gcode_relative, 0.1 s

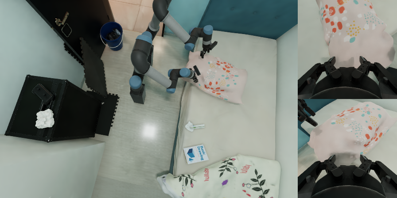R 555 -58 636, 52 34 -79, 55 -84 1, 85. L 625 189 647, 32 -20 -93, -54 -84 0, 85. Camera 221 -673 1881, -5 23 -97, 98 21 0

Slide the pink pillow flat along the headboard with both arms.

G4 P0
